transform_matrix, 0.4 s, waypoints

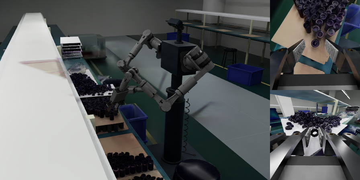R 372 -304 46, 69 -70 -17, -71 -70 0, 20. L 524 156 90, 19 -51 -84, -94 -34 0, 54. Camera 939 1736 817, -32 -88 -34, -94 34 0
right matrix: 0.119 -0.712 0.692 0.372 -0.117 -0.702 -0.703 -0.304 0.986 0.002 -0.167 0.046; gripper: 0.020
left matrix: 0.279 -0.942 0.186 0.524 -0.792 -0.336 -0.511 0.156 0.544 -0.005 -0.839 0.090; gripper: 0.054

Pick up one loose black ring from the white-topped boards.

right matrix: 0.128 -0.711 0.692 0.372 -0.112 -0.703 -0.702 -0.304 0.985 0.012 -0.169 0.043; gripper: 0.018
left matrix: 0.279 -0.942 0.187 0.524 -0.792 -0.336 -0.510 0.152 0.543 -0.005 -0.840 0.079; gripper: 0.042
